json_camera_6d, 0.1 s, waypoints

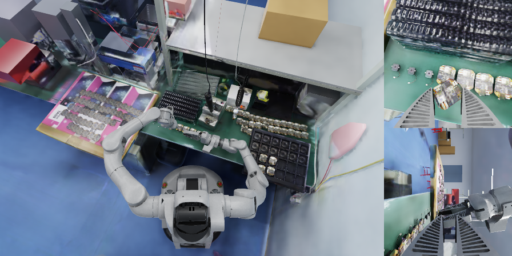R -46 36 1434, -95 -26 15, -1 -46 -89, 24. L -147 -13 1498, 2 17 99, 99 13 -5, 56. Camera 1406, -1 -46 -89
{"right": {"position": [-0.046, 0.036, 1.434], "rotation": [-0.297, 0.849, -0.436, -0.011, -0.460, -0.888], "gripper": 0.024}, "left": {"position": [-0.147, -0.013, 1.498], "rotation": [0.134, -0.978, 0.161, 0.991, 0.128, -0.046], "gripper": 0.056}}

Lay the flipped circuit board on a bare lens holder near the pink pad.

{"right": {"position": [-0.046, 0.036, 1.434], "rotation": [-0.299, 0.848, -0.437, -0.006, -0.460, -0.888], "gripper": 0.025}, "left": {"position": [-0.146, -0.024, 1.500], "rotation": [-0.030, -0.994, 0.109, 0.999, -0.025, 0.045], "gripper": 0.050}}
